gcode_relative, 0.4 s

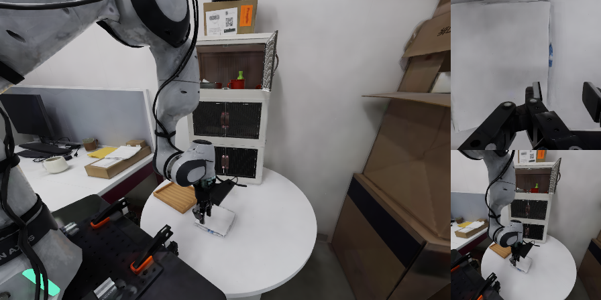R 419 -70 79, -1 0 -100, -100 -5 1, 45. Camera 29 -389 602, 80 46 -39, 50 -87 0

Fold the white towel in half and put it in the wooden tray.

G91 G1 X-0.1 Y0.1 Z0.3 A0.0 B0.0 C0.0 S45.2
